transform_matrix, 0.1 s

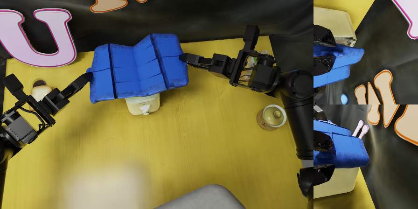R 561 -102 268, 51 73 -46, 5 -56 -83, 21. L 533 203 270, 68 -65 -34, -5 -50 86, 16. Camera 186 26 1018, 29 -3 -96, -11 -99 0
right matrix: 0.861 0.050 0.507 0.561 -0.397 -0.559 0.729 -0.102 0.320 -0.828 -0.461 0.268; gripper: 0.021
left matrix: 0.733 -0.054 0.679 0.533 0.568 -0.501 -0.653 0.203 0.375 0.864 -0.337 0.270; gripper: 0.016

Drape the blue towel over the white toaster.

right matrix: 0.861 0.052 0.507 0.575 -0.396 -0.557 0.730 -0.099 0.320 -0.829 -0.459 0.265; gripper: 0.000
left matrix: 0.738 -0.057 0.673 0.547 0.565 -0.493 -0.662 0.203 0.369 0.868 -0.331 0.266; gripper: 0.000
